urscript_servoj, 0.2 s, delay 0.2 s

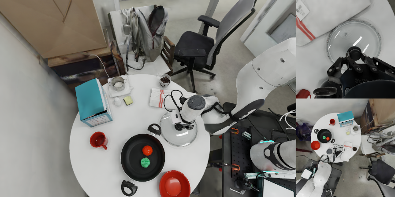R joints -41 32 24 -137 -45 162 -46, 461 -77 49, 0 0 -100, -94 34 0, 46. Camera 599 211 903, 11 -44 -89, -97 -25 1
servoj([-0.7139, 0.5568, 0.4149, -2.3940, -0.7798, 2.8329, -0.8114])
rq_move(123)

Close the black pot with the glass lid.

servoj([-0.9736, 0.3045, 0.7207, -2.5096, -0.4876, 2.7050, -1.0394])
rq_move(238)
